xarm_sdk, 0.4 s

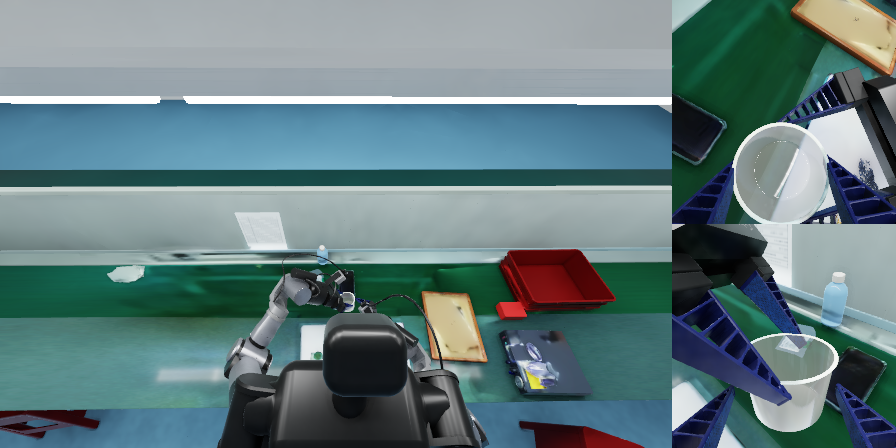R 387 -36 152, 71 65 -26, 68 -74 1, 83. L 404 -27 175, 18 -72 -67, -85 -46 26, 71. Camera -73 32 1230, 64 -1 -76, -1 -100 1
right.set_servo_cartesian([387.3, -36.0, 152.1, 178.9, -74.9, 43.7])
right.set_gripper_position(682)
left.set_servo_cartesian([403.8, -27.3, 174.5, 158.9, -43.8, -46.7])
left.set_gripper_position(584)

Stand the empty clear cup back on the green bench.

right.set_servo_cartesian([351.1, -70.7, 167.0, 178.3, -75.1, 44.1])
right.set_gripper_position(691)
left.set_servo_cartesian([403.8, -5.7, 175.2, 159.0, -43.7, -46.6])
left.set_gripper_position(562)
